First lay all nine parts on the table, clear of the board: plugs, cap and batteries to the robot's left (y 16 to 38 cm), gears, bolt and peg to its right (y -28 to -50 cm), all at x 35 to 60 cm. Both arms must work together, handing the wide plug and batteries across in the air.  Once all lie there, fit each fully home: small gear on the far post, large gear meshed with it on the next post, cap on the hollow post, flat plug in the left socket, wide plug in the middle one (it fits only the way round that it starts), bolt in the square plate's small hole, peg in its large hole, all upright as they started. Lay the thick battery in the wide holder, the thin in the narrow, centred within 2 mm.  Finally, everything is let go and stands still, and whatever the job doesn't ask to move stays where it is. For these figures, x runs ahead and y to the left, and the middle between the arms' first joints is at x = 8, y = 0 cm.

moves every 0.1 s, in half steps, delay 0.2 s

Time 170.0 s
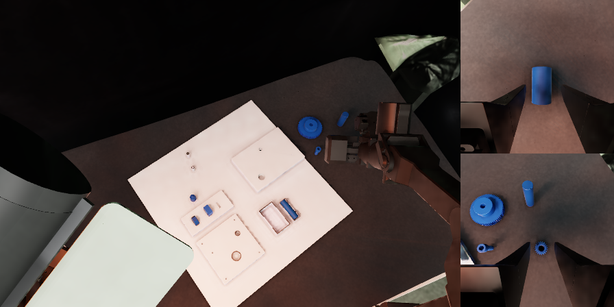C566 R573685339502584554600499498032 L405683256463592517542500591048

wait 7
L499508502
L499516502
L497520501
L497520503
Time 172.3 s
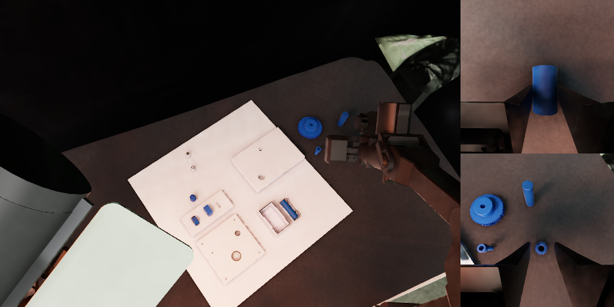C566 R573685339502584554600499498032 L404690256464592517543500590029

L498500499500500500494
L500498500500500500504
L503494499
L501482498
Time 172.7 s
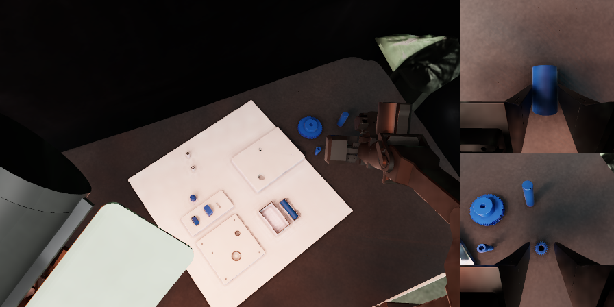C566 R573685339502584554600499498032 L404690257464592517543500590029

L500474500
L499470502
L499474502
L500486500
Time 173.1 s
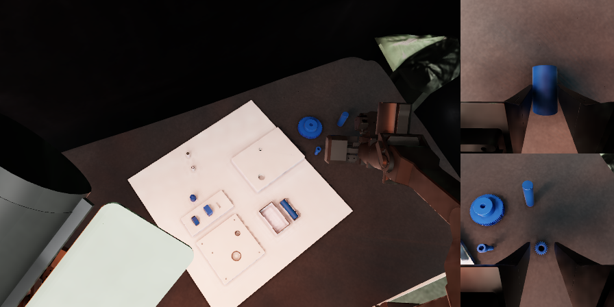C566 R573685339502584554600499498032 L405686256464592517543500590029

hold
hold
hold
L502498505
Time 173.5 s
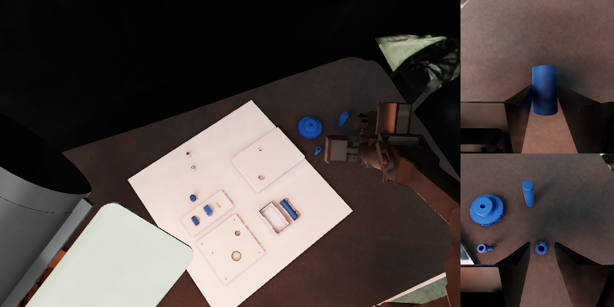C566 R573685339502584554600499498032 L405684256464592517543500590029

L512494526500504500500
L527488554500508500500
L544482579501510498500
L565482598501512496500
L590480611503516497500
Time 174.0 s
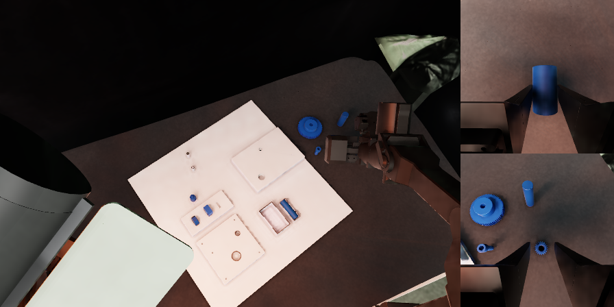C566 R573685339502584554600499498032 L408682264465592519546500589029

L615480618503518497500
L642480619503520497500
L668482612503520499500
L689488594503520499500
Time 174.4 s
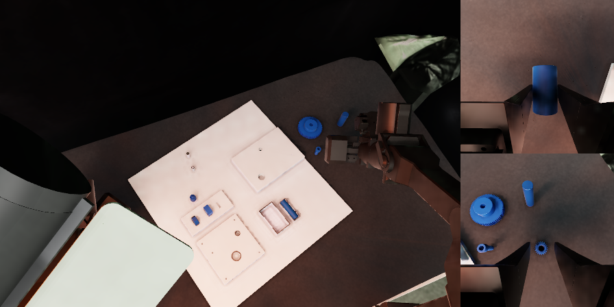C566 R573685339502584554600499498032 L428679285469592523556498583029

L703492573503522499500
L709496550503522497500
L714500526503520497500
L704504501503518499500
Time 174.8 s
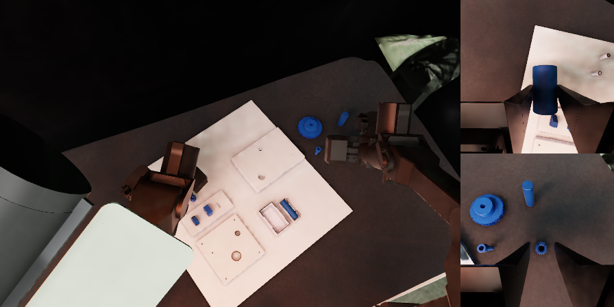C566 R573685339502584554600499498032 L466677303473592529568496574029

L687506482503518499500
L661508473503516499500
L630508468503512499500
L595506473503508499500
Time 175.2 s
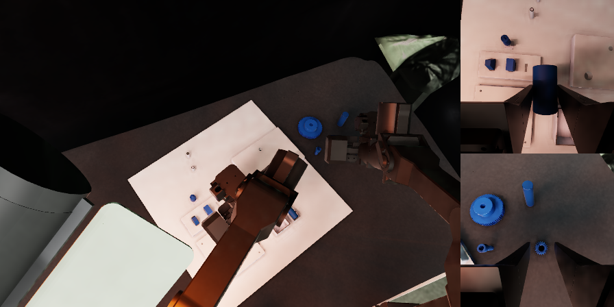C566 R573685339502584554600499498032 L505678302478592534577495564029

L556504480
L521500495
hold
hold
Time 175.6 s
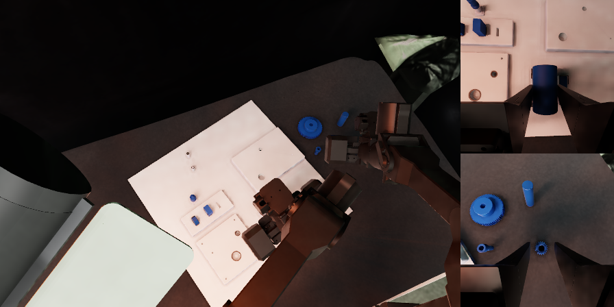C566 R573685339502584554600499498032 L522680297480591536580494560029

hold
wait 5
L501506498
L499512497
L500514500500502500500
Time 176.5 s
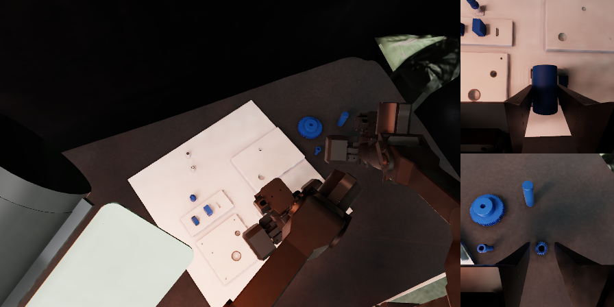C566 R573685339502584554600499498032 L522680297480591536580494560029

L500512500
L500506500
L501506498
L500506500
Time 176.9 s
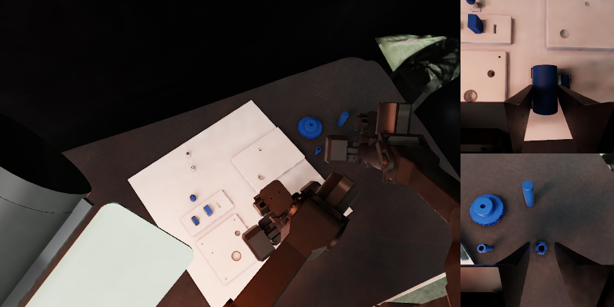C566 R573685339502584554600499498032 L522682297480591536580494560029

L500506500
L500506500
L500508500
L500508500
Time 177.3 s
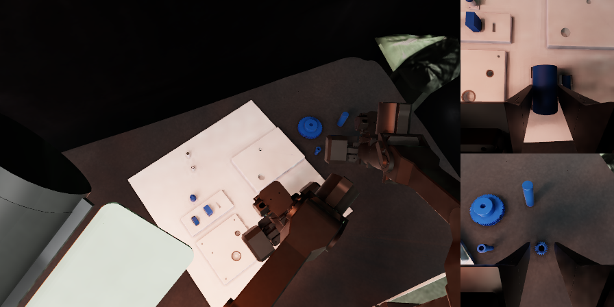C566 R573685339502584554600499498032 L522683297480591536580494560029

L500510500
L500508500
L499506502
L499508502
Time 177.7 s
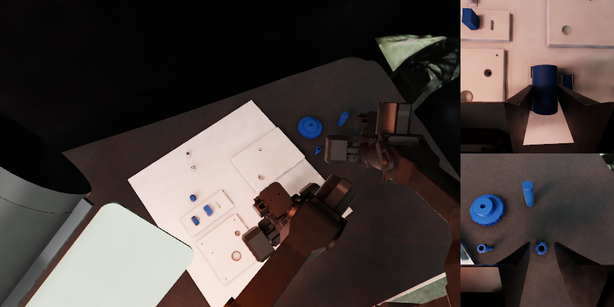C566 R573685339502584554600499498032 L522685297480591536580494560029

L500508500
L500510500
L500508500
L498506499
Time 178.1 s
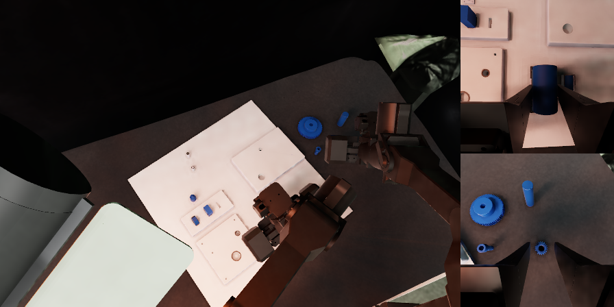C566 R573685339502584554600499498032 L522686297480591536580494560029

hold
hold
hold
hold
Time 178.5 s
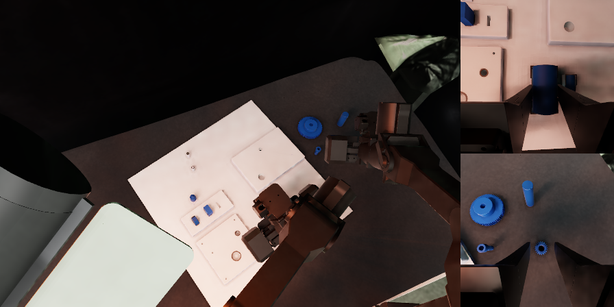C566 R573685339502584554600499498032 L522687297480591536580494560029

hold
L501500498
L502500501502500501514
L503500499500500500514
L500500500500500500510
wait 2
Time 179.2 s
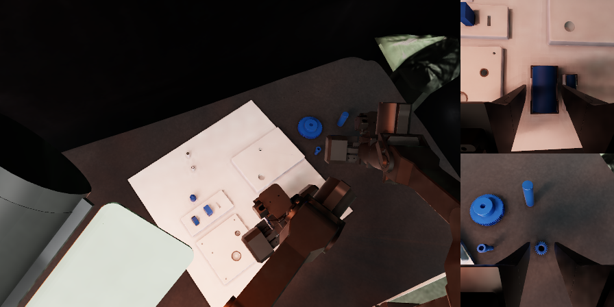C566 R573685339502584554600499498032 L522687297480591536580494560044

hold
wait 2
L498494499
L498488499
L500482500
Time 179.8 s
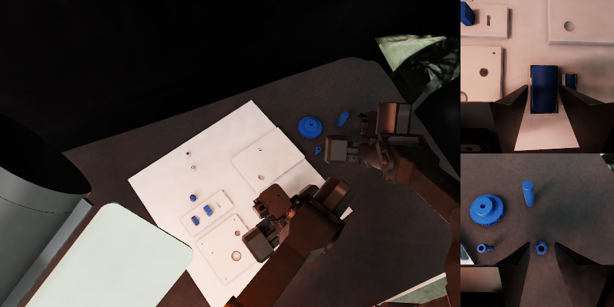C566 R573685339502584554600499498032 L522687297480591536580494560042

L502482501
L500482500
L500480500
L502486501
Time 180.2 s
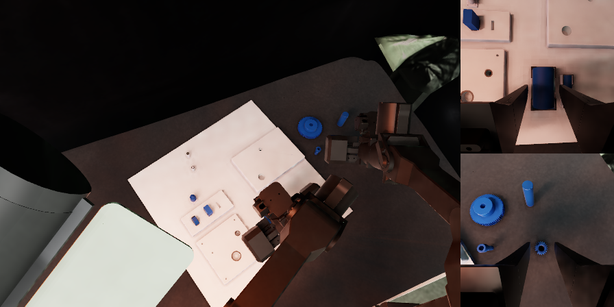C566 R573685339502584554600499498032 L522684297480591536580494560042

L499494502
hold
hold
hold
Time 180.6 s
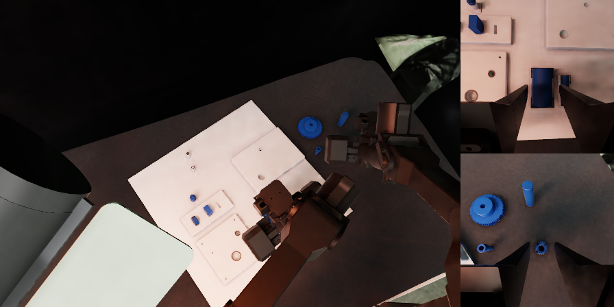C566 R573685339502584554600499498032 L522682297480591536580494560042

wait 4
L495498502
L477494511
L451490518498502499500
L423484525496504499500
L399482527496506499500
L380478527496508499500
L361478520496508499500
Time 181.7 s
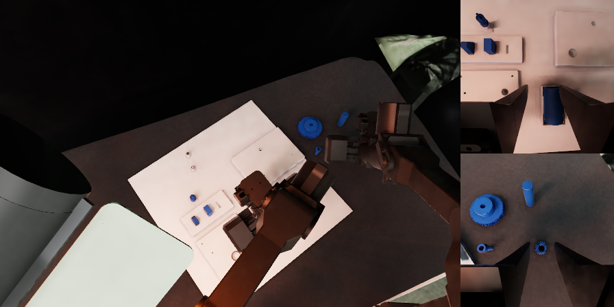C566 R573685339502584554600499498032 L510679301482592535581494558042

L349476512498508499500
L341476498500510500500
L338478484502512501500
L339480470503512503500
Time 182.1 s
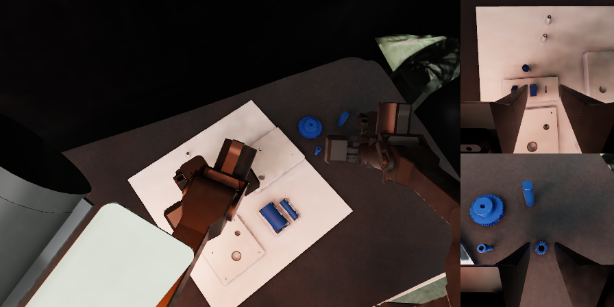C566 R573685339502584554600499498032 L482674305485593534584494554042

L342486456504512506500
L354488445508512507500
L368492436508512507500
L385494431507510509500
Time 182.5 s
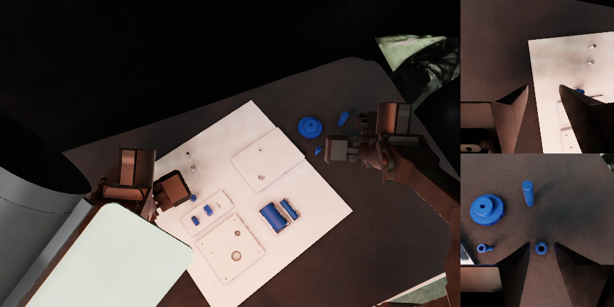C566 R573685339502584554600499498032 L450670298486591538588494547042

L402498431507510511500
L418500432507510511500
L434502440507508511500
L452504451505506510500
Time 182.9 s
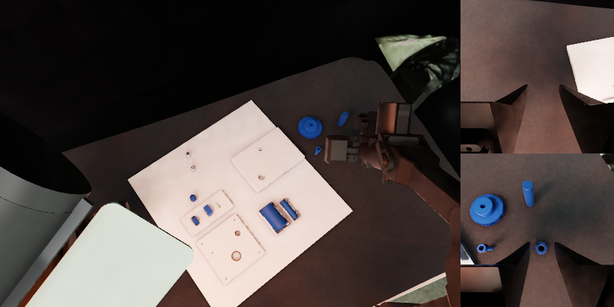C566 R573685339502584554600499498032 L427668285484588545591496541042

L467504463504504508500
L481502476
L493502489
hold
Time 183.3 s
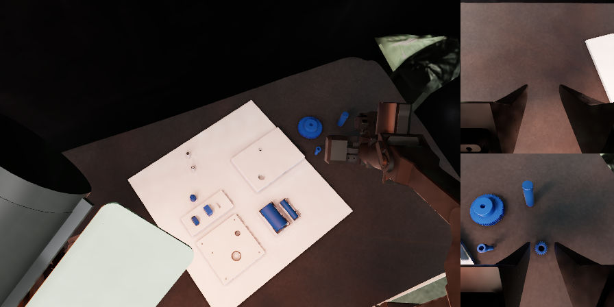C566 R573685339502584554600499498032 L418669276480585548593501537042

hold
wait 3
R498512499
R498518499
R501516498
